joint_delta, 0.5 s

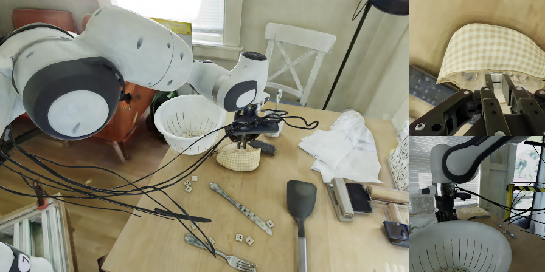R joints 3 49 5 -80 -5 128 -54, 724 91 77, 0 1 -100, -90 43 0, 17. Camera 328 -348 688, 35 63 -70, 87 -50 -2

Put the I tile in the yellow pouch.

R505561500580488479472483
